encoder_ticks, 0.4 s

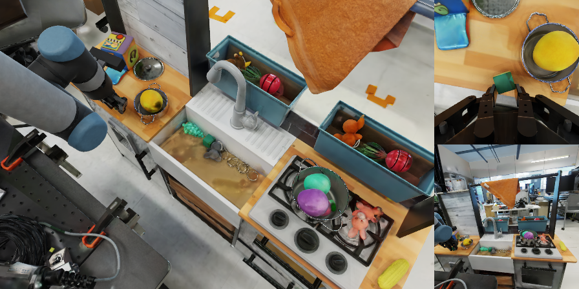R joints -179 -42 117 -174 -88 -11, 558 156 42, 17 4 -98, 22 -97 0, 29. Camera 358 -390 772, 35 29 -89, 64 -77 0
17,1565,3375,70,1047,1921,29

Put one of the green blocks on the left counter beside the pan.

17,1581,3370,60,1047,1921,5
